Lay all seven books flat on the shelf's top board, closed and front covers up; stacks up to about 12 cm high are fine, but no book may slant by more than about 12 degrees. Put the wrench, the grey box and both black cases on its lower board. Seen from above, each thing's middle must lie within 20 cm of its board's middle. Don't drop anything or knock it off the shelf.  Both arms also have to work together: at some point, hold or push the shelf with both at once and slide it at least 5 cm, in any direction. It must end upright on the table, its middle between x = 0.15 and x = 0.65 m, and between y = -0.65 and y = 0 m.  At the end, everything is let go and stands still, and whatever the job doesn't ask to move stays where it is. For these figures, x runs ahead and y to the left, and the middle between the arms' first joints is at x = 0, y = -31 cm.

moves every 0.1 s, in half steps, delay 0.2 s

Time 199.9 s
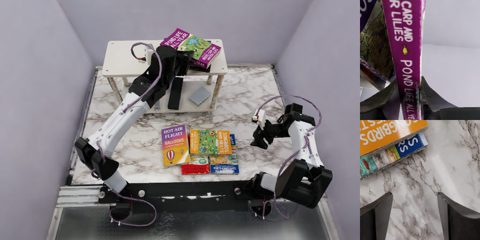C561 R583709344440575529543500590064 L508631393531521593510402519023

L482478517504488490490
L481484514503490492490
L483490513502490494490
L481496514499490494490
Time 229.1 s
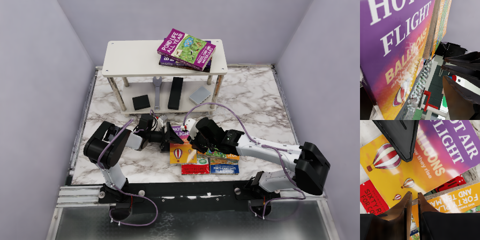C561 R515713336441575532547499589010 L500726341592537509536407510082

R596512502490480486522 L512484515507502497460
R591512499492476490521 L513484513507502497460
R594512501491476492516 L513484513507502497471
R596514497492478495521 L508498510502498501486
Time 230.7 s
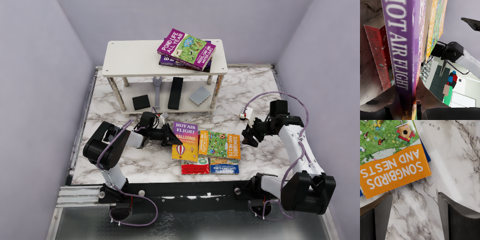C561 R576709346445578530545498589065 L502723343592537510537407509014

R511504483499490513500 L488394497507506493490
R485504486497488512500 L486396496508508491490
R481504488494490513500 L489420495506508490490
R485504490494494513500 L489430491506508490490
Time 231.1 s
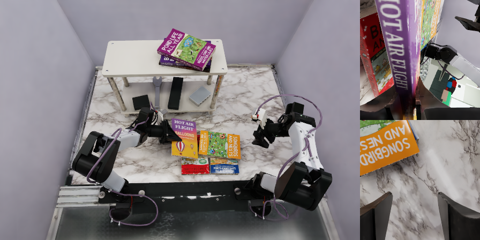C561 R585709345446577533547496588065 L500713344590541513540409512013

R485504490492496512500 L490438489506510490490
R488504492494498510500 L491432492510510488490
R492502495496500507500 L492426497514510485490
R495502497 L495428497517510485490
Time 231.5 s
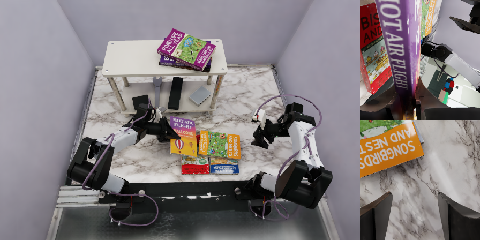C561 R584709344442576530544498590065 L499709343589543512542410515013

R498500499 L496432495515512484490
R501502498 L497434493515512484490
L496434495515512484490
L497432493515512484490
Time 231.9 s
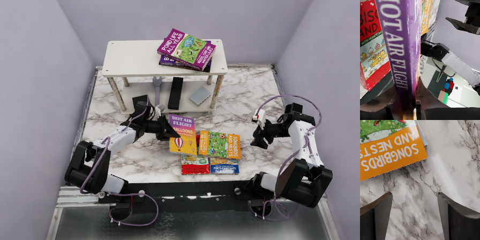C561 R583709344440575529543500590065 L498705344589544512542411516013

L497436493518512483490
L499442494518512483490
L499446494518512483490
L499450494516512482490
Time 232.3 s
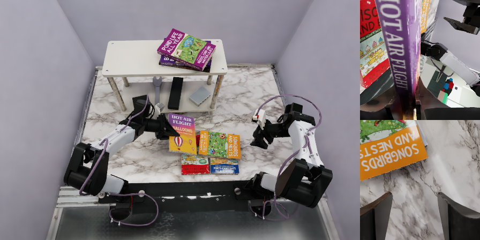C561 R583709344440575529543500590065 L498703344589544512542411516013

L499448494516512482490
L500448496518512483490
L502450494516512482490
L505458492512514484490
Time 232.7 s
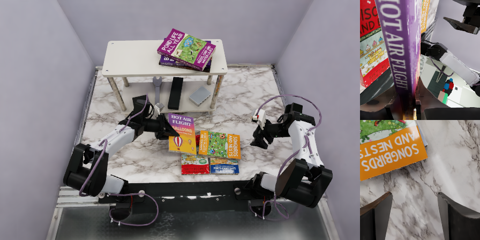C561 R583709344440575529543500590065 L497702344589544513542411515013

L506474490508512488490
L505488492503508492490
L503496495500506496490
hold
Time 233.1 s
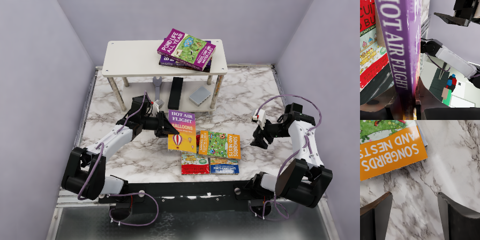C561 R583709344440575529543500590065 L498696344592538512537408508013

L499504497
L500506500
L499506502
L499506502
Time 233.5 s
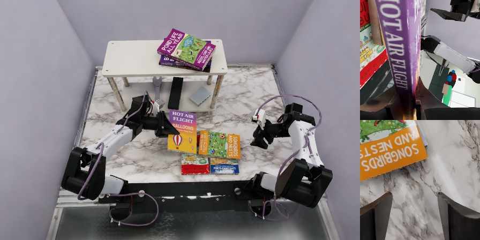C561 R583709344440575529544500590065 L498695343593536510535407506013

L499508502
L499506502
L499506502
L499506502
L499506502
L499506502
L499506502
L499506502
L500504500
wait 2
